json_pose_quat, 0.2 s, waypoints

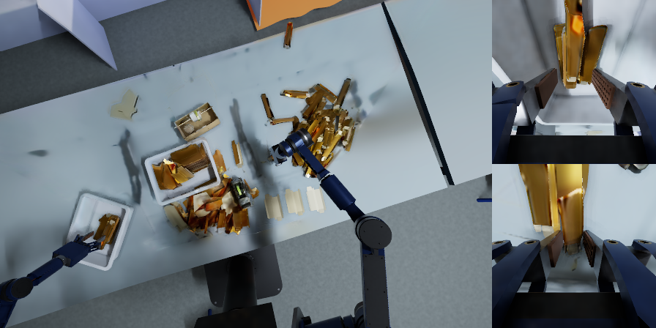R 596 -307 21, 1 0 -100, -98 -18 -1, 29. L 397 586 94, 23 -14 -96, 51 86 0, 49. Camera 515 -140 1133, 7 -2 -100, -20 -98 0
{"right": {"position": [0.596, -0.307, 0.021], "rotation": [0.002, -0.767, 0.642, -0.004], "gripper": 0.029}, "left": {"position": [0.397, 0.586, 0.094], "rotation": [0.131, 0.261, 0.956, -0.037], "gripper": 0.049}}

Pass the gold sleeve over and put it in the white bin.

{"right": {"position": [0.593, -0.291, 0.028], "rotation": [0.004, -0.767, 0.642, -0.006], "gripper": 0.000}, "left": {"position": [0.408, 0.579, 0.105], "rotation": [0.133, 0.261, 0.956, -0.036], "gripper": 0.050}}
